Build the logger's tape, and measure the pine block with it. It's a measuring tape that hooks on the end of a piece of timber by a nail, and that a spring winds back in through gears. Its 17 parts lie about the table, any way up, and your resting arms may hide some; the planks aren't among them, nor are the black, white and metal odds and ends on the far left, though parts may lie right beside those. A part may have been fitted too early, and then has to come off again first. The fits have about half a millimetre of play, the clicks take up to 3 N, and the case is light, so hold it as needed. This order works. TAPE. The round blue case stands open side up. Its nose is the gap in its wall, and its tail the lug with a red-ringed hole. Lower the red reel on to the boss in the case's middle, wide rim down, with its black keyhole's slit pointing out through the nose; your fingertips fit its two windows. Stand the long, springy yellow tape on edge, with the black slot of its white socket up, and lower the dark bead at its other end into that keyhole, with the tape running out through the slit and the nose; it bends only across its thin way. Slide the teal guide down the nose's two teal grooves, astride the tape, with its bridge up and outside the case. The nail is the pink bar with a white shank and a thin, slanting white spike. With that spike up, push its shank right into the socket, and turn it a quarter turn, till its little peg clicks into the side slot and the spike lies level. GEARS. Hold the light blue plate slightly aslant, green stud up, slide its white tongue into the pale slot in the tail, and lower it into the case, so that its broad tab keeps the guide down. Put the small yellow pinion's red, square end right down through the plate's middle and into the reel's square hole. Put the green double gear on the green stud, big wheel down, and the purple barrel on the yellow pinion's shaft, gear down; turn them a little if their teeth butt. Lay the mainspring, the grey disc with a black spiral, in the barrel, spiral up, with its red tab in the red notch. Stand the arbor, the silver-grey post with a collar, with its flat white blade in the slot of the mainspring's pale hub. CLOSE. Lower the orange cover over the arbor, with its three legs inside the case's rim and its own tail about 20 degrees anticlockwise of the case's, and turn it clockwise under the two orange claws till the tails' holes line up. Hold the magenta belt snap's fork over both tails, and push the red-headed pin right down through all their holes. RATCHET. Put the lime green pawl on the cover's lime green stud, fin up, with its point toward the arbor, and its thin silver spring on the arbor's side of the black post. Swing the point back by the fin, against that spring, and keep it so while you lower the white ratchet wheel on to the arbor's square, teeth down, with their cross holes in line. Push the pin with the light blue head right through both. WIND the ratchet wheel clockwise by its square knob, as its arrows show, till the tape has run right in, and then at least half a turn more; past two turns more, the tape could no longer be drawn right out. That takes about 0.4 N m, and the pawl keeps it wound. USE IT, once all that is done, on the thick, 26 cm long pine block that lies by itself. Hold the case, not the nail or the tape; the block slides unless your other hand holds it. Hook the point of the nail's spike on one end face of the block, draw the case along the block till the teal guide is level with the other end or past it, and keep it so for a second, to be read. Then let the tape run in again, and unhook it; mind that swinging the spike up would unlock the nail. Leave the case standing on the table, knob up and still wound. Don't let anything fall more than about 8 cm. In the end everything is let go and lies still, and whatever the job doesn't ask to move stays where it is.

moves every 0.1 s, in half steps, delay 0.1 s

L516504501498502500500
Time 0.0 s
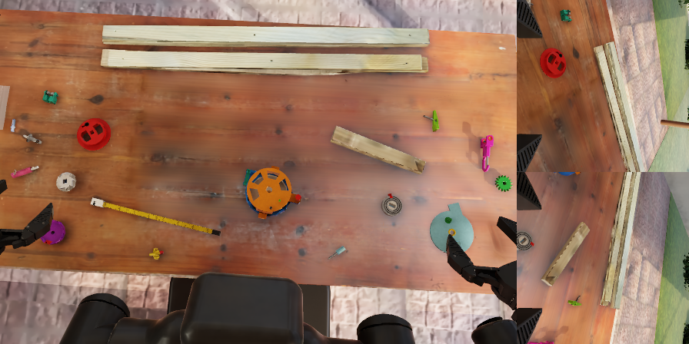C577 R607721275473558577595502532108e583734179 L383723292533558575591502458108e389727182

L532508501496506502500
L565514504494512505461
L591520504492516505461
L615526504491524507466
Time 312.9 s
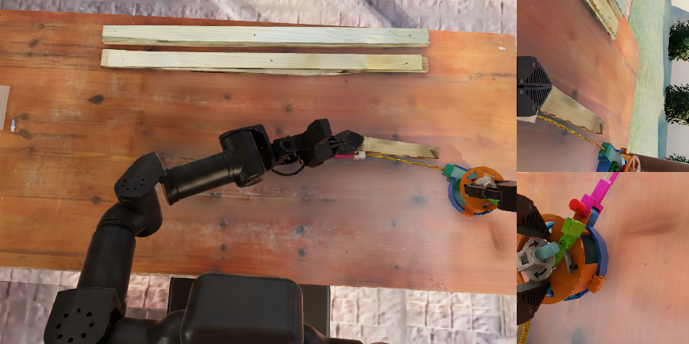C577 R639762301503595532401506491055e625674213 L568774335584545530533501406000e438721280

R431498510500500502490 L469566493495498514500
R421498513 L469566493495498514500
R423500513500500504490 L469566493495498514500
R425500511 L469566493495498514500
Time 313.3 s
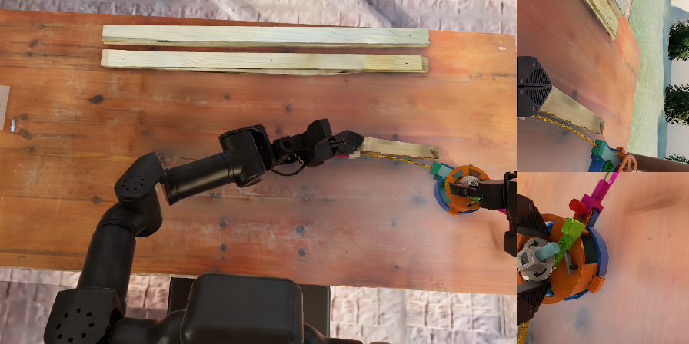C577 R628762302505595532401508493055e625674214 L568774335584545530533501406000e438721280

R423500511 L469566493495498514500
R423498511500498502490 L469566493495498514500
R422500509500500502490 L469566493495498514500
R422502509 L469566493495498514500
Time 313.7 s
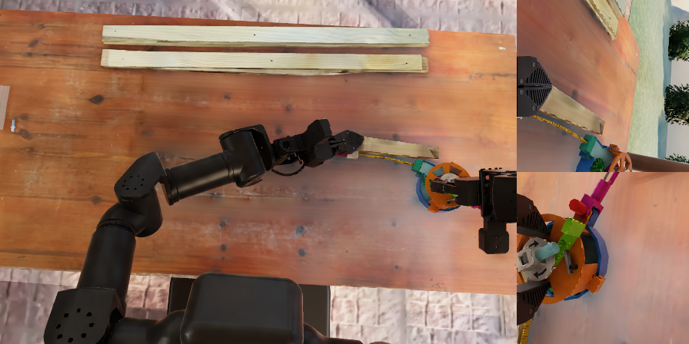C577 R616761304507595532401509495055e625675217 L568774335584545530533501406000e438721280

R422502507498500504490 L469566493495498514500
R422502507 L469566493495498514500
R422502505 L469566493495498514500
R422502503498500504490 L469566493495498514500
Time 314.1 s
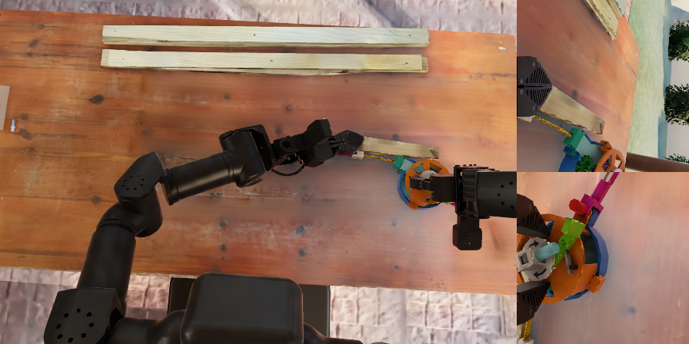C577 R603761305507595532400509496055e625675220 L568774335584545530533501406000e438721280

R422502505 L469566493495498514500
R430504504 L469566493495498514500
R438502501 L469566493495498514500
R442502501498496504490 L469566491495498514500
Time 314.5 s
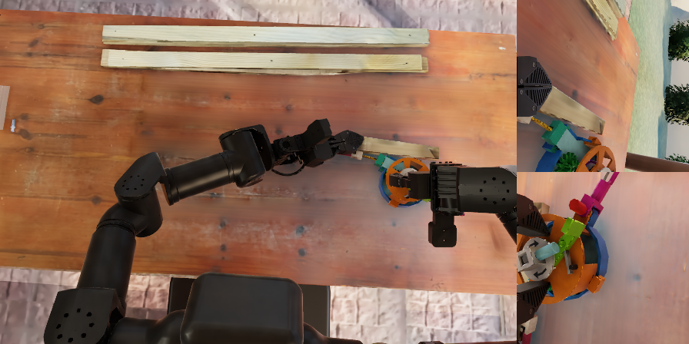C577 R592761307507595531400509497055e624676225 L568774335584545530533501406000e438721280

R444502503498494502490 L469566493495498514500
R446502501498494502490 L469566493495498514500
R450502498500496504490e495516514 L469566493495498514500
R453502494e497516508 L469566491495498514500
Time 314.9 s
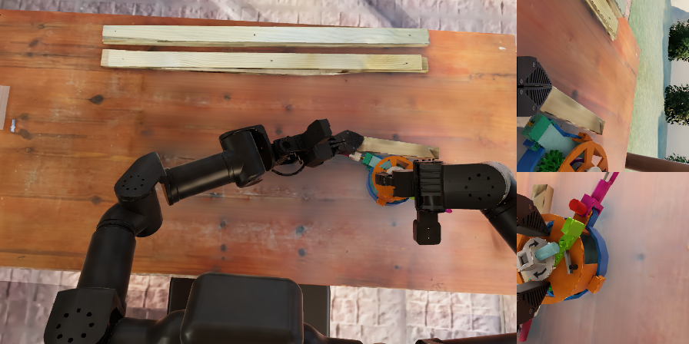C577 R584761308508595532401509495055e623677228 L568774335584545530533501406000e438721280

R455502492498496504490 L469566491493498515500
R460500479499496506490 L469566493493498515500
R467496469501500506490 L469566493495498514500
R474498456499502506490 L469566493495498514500
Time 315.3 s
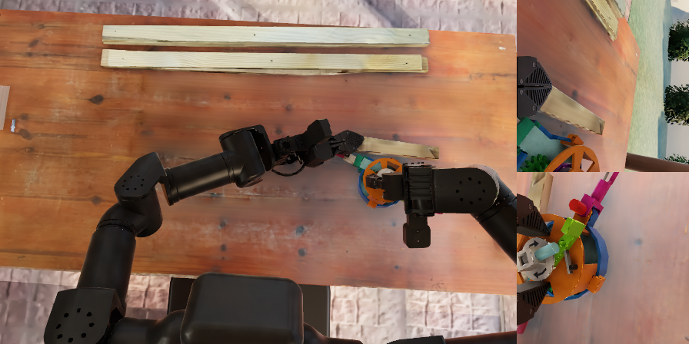C577 R578762305507594532401509495055e623678228 L568774335584545530533501406000e438721280

R476500452499502506490 L469566491493498515500
R466502455501508508490 L469566491493498515500
R452502460503512512490 L469566493495498514500
R449508470503510512490 L469566493495498514500
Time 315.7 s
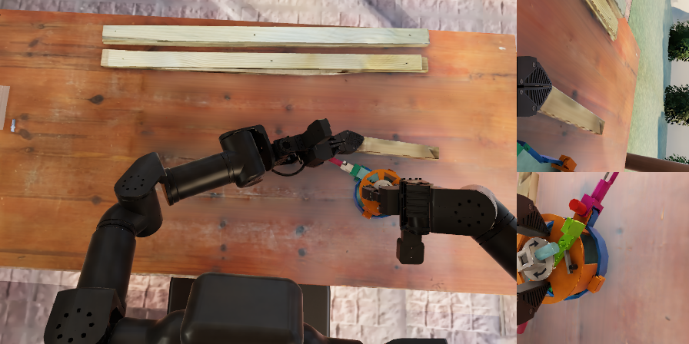C577 R574761298506594534400506500055e625677221 L568774335584545530534501406000e438721280

R456514480503508512490 L469566491495498514500
R473516486501504508490 L469566491495498514500
R483518489 L469566493493500515500
R488510495 L469566493493500515500
